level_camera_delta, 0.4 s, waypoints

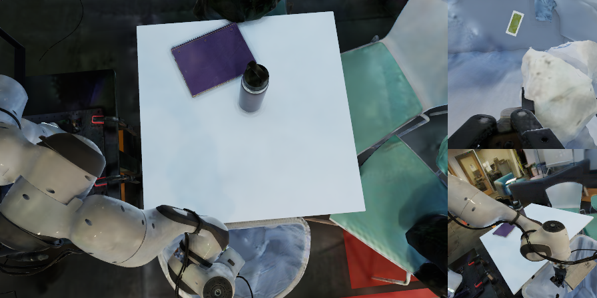R -22 1123 -190, -2 100 -2, -100 -2 -4, 46. Camera 1116, 0 98 19, 100 0 0

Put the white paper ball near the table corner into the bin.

R510514506502500498461
